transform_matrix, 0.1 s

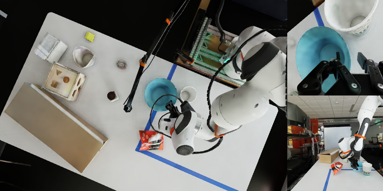R 320 -235 64, -49 -23 -84, 39 81 -45, 45. Camera 393 -369 1318, -5 -2 -100, -38 93 0
matrix: -0.783 0.386 -0.488 0.320 0.543 0.807 -0.233 -0.235 0.304 -0.447 -0.841 0.064; gripper: 0.045

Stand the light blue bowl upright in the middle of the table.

matrix: -0.779 0.390 -0.491 0.321 0.550 0.801 -0.236 -0.241 0.301 -0.454 -0.839 0.056; gripper: 0.044
